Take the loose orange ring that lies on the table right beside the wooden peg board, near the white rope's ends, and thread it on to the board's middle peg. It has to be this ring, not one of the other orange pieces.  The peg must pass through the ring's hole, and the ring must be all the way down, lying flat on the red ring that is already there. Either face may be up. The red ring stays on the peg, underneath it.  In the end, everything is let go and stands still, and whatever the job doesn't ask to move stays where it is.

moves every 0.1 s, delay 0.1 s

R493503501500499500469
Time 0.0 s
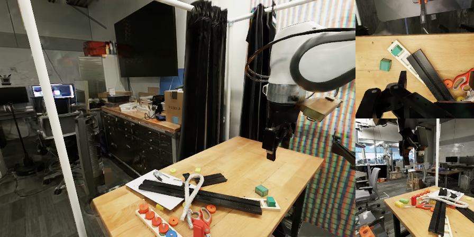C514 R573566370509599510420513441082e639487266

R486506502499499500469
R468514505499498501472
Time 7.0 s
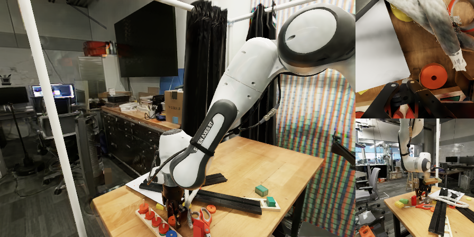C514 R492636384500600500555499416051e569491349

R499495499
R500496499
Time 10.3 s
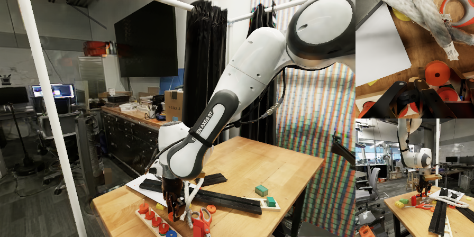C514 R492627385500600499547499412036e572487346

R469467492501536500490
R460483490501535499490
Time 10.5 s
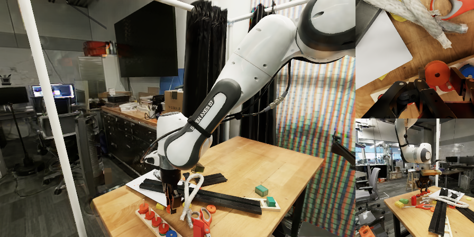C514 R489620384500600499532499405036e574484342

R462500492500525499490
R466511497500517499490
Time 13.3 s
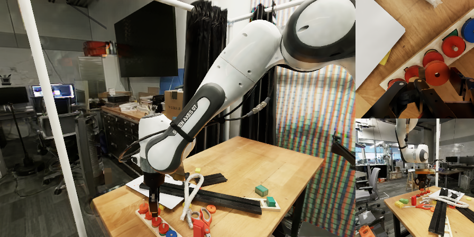C514 R476622382500600500505500400036e566489343

R502507500
R502507500
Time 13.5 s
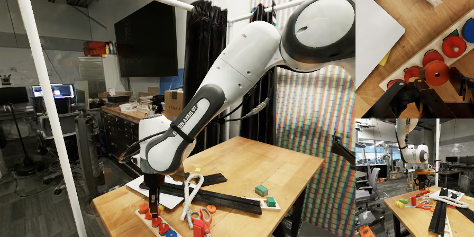C514 R476622382500600500505500400036e566489343

R501507500
R501507499
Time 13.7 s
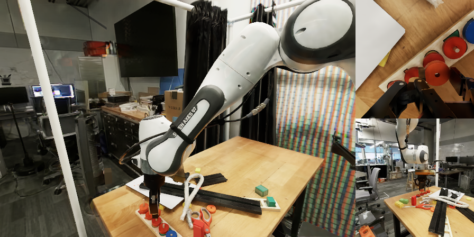C514 R477623382500600500505500400036e566489343

R501507499
R501507500
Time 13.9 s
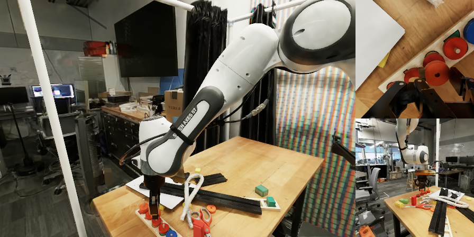C514 R477624382500600500505500400036e565490343

R501506500
R501504500
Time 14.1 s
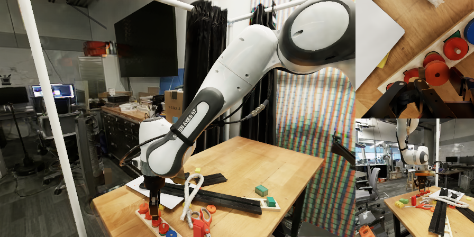C514 R477625382500600500505500400036e565490344

R501503500
hold
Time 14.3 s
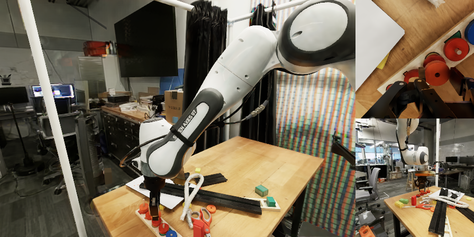C514 R477625382500600500505500400036e565490344

hold
hold
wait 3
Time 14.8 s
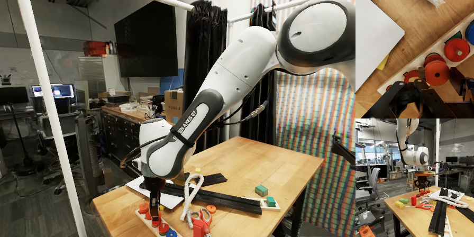C514 R477626382500600500505500400036e565490344

hold
R500502500
R500504500
R500506500
R500508500
R499508500
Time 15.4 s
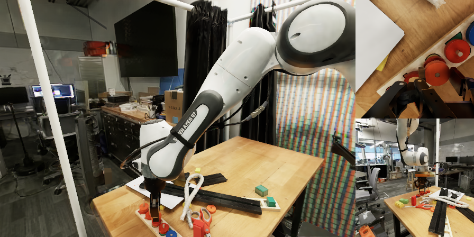C514 R477627382500600500505500400036e564491344

R499507500
R499505500
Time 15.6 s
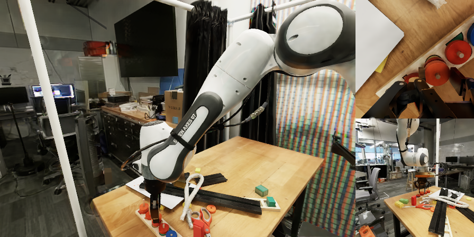C514 R477628382500600500505500400036e564491344

R499503501
R499502501500500500519
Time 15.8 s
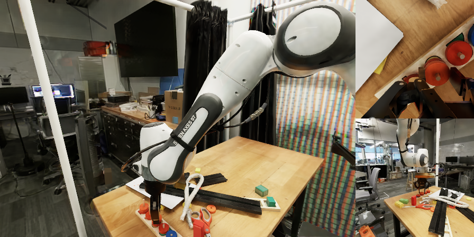C514 R477629381500600500505500400036e564492345

R499501501500500500519
R499501501500500500519
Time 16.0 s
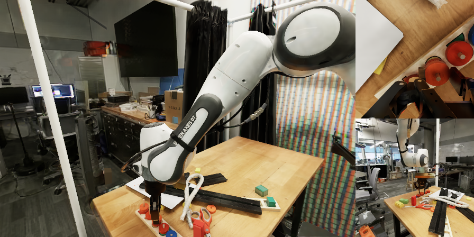C514 R477629382500600500505500400039e564492345

R499500501500500500512
hold
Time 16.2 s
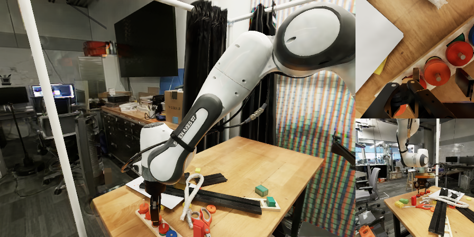C514 R477629382500600500505500400053e564492345

hold
hold
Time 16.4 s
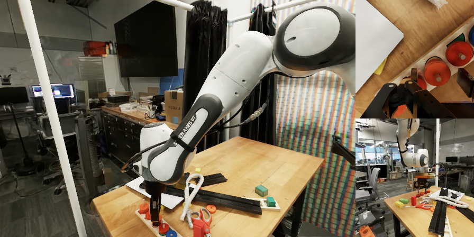C514 R477629382500600500505500400055e564492345

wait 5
R499495500
R499491500
R500480500
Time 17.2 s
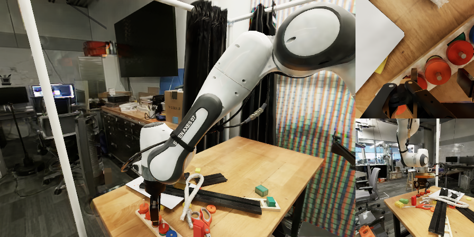C514 R477628382500600500505500400055e564492345

R501471499
R503457497499499499527
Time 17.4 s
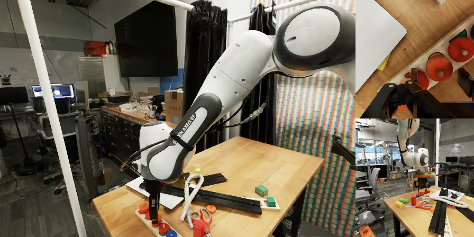C514 R476627383499600501505501400055e564491345

R505446495499499498527
R506444492498499499524
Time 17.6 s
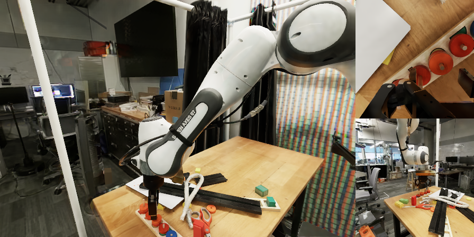C514 R475622384499600502505502400062e565490343

R507447491497500499516
R508459490496500499508
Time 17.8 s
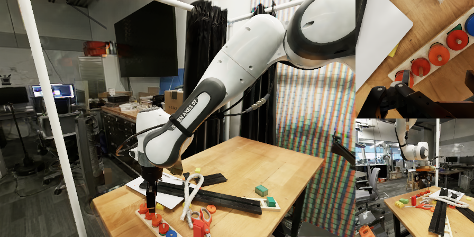C514 R475615384500600503505503400077e567487341

R509470491496499499500
R508482491496499499500
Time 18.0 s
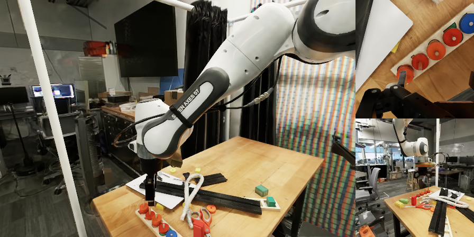C514 R475609384500600504504504400082e570484339

R508490491495499500500
R507494491495499500500
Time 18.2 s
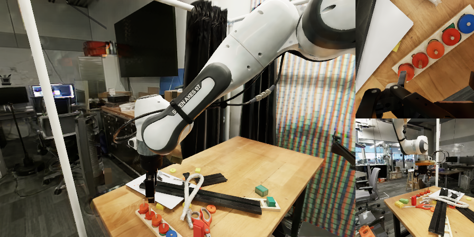C514 R475606384500600504504504400082e570483338

R507496491495499500500
R507496491495498500500
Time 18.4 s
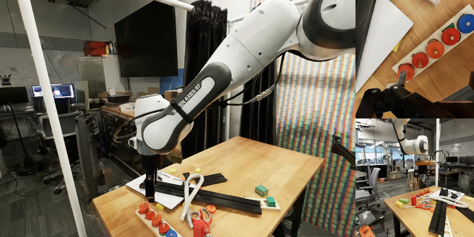C514 R475606384500600504504504400082e571483338

R507496491495498500500
R506495493497498500500
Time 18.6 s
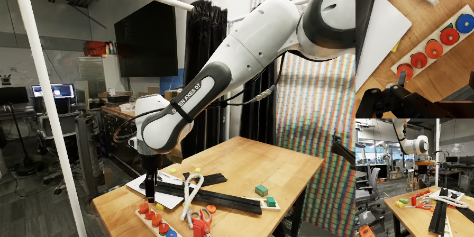C514 R475606383500600502504502400082e571483338

R506496496
R505497497
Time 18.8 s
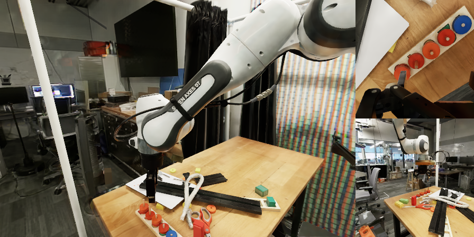C514 R476606383500600500505500400082e571483338

R503499497
R502500498
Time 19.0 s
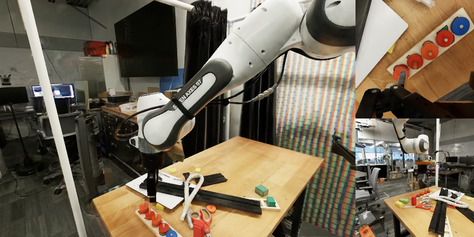C514 R476605382500600500505500400082e572483338

hold
hold
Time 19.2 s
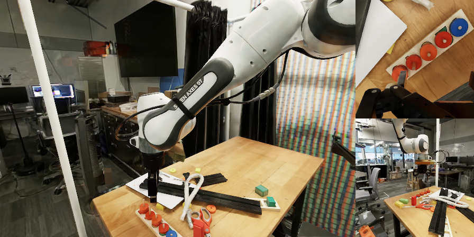C514 R477605381500600500506500400082e572482337

hold
R498500502
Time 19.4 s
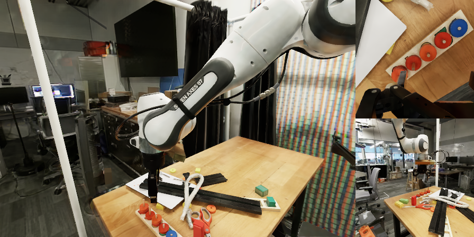C514 R477605381500600500506500400082e572482337

R498500502
R498500502
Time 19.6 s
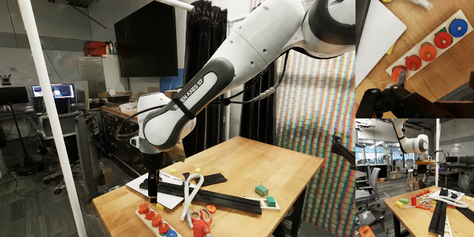C514 R477605381500600500506500400082e572482337

R498500502
R498500502
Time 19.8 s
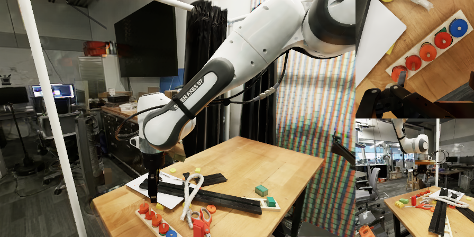C514 R477605381500600500506500400082e572482337

R498500502
R498500502
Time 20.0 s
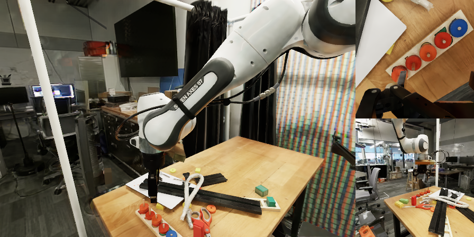C514 R477605381500600500506500400082e572482337

R498500502
R498500502
